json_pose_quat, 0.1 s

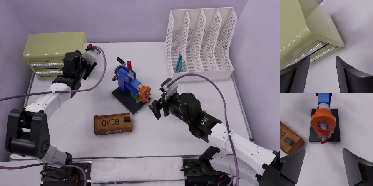R 250 -90 178, 71 62 -33, 66 -75 2, 76. L 453 256 176, 89 -5 -45, -31 -79 -53, 50. Camera -165 16 952, 51 -4 -86, -4 -100 2
{"right": {"position": [0.250, -0.090, 0.178], "rotation": [0.200, -0.761, -0.295, -0.542], "gripper": 0.076}, "left": {"position": [0.453, 0.256, 0.176], "rotation": [0.151, -0.801, 0.289, -0.502], "gripper": 0.050}}

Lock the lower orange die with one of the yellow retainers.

{"right": {"position": [0.250, -0.089, 0.178], "gripper": 0.077}, "left": {"position": [0.443, 0.234, 0.162], "rotation": [0.031, -0.891, 0.138, -0.432]}}
